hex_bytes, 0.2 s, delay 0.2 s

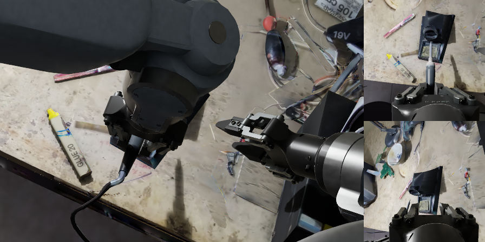R 250 739 447, -44 72 54, 72 64 -27, 40. L 124 749 415, 3 98 17, 96 1 -27, 17. Camera 870, 21 83 52, 97 -24 0

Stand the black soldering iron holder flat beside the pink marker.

8077FC7B68008008009BB7F48048077E67D4804FFF
